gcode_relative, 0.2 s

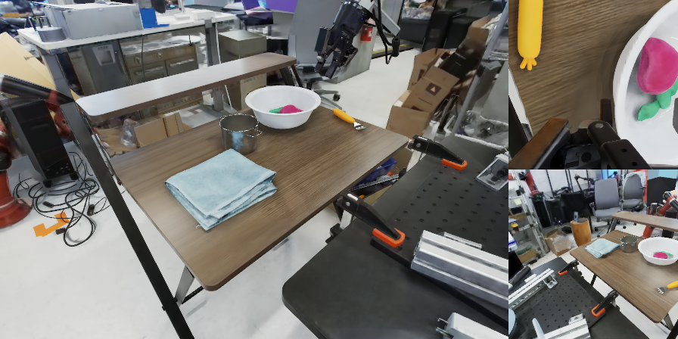R 666 -186 130, 8 48 -87, 15 86 49, 46. Camera 181 468 372, 63 -51 -59, -64 -77 -2

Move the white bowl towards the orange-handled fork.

G91 G1 X3.3 Y-2.3 Z-4.3 A0.5 B0.2 C0.0 S45.9
